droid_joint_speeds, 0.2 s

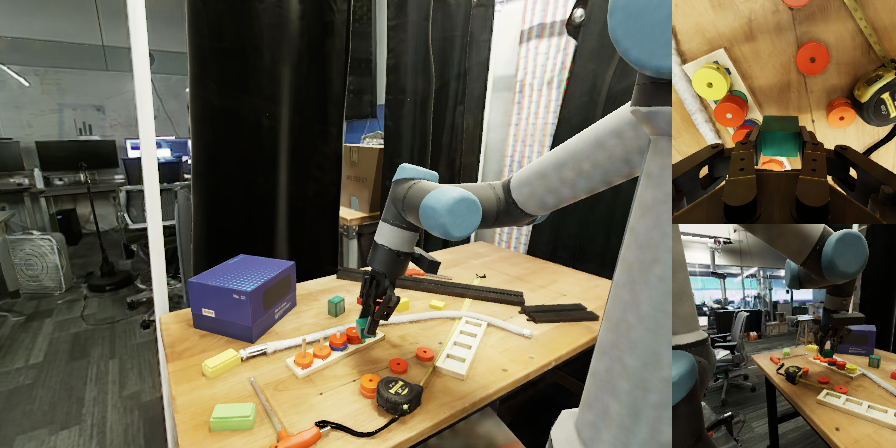R joints -201 -93 124 -121 -72 92, 459 47 89, 11 29 -95, -92 39 1, 32. Camera 6 459 441, 78 -58 -25, -60 -80 -1

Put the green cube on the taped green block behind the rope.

[0.01, 0.00, 0.00, 0.00, 0.00, 0.01, 1.00]
